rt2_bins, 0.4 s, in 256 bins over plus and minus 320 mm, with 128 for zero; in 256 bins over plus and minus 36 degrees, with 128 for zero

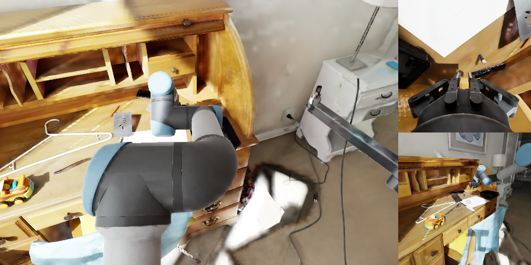R 917 -286 102, 53 -31 -79, 73 64 24, 22. Camera 126 -7 759, 64 -32 -70, -44 -90 1

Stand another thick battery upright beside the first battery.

0 98 110 128 212 166 62 190
